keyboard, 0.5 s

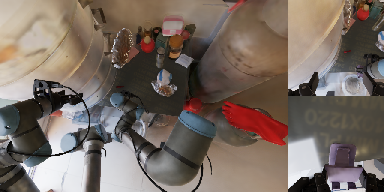R -204 1022 151, 0 100 0, 95 0 -32, 60. L -387 619 167, 8 87 49, 99 0 -16, 88. Camera 1573, -8 97 23, 100 8 0

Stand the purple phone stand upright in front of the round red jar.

R> d16 r43 w35 e8 x41
